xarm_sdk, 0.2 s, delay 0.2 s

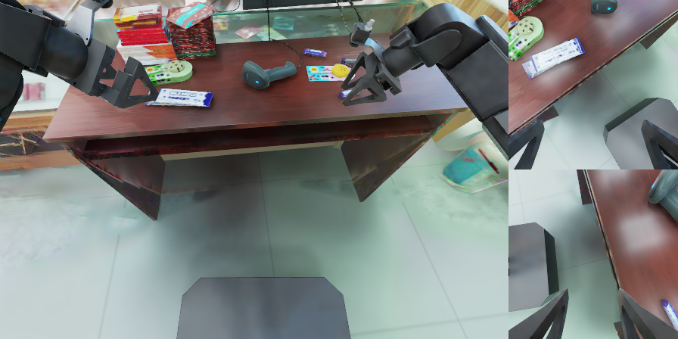R 614 -178 140, 9 57 -82, 99 -16 -1, 50. L 535 236 232, 48 -30 -82, -53 -85 0, 99. Base. Camera 218 28 483, 51 0 -86, 0 -100 0
right.set_servo_cartesian([613.7, -177.6, 139.6, -179.5, -35.3, 80.3])
right.set_gripper_position(426)
left.set_servo_cartesian([534.6, 236.0, 232.1, 179.8, -34.4, -32.2])
left.set_gripper_position(843)
base.move(0.0, 0.0, 0.0)

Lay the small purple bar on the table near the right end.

right.set_servo_cartesian([613.6, -177.4, 139.7, -179.5, -35.5, 80.5])
right.set_gripper_position(425)
left.set_servo_cartesian([534.6, 236.2, 232.3, 179.8, -34.5, -32.1])
base.move(18.8, 4.3, -0.5)
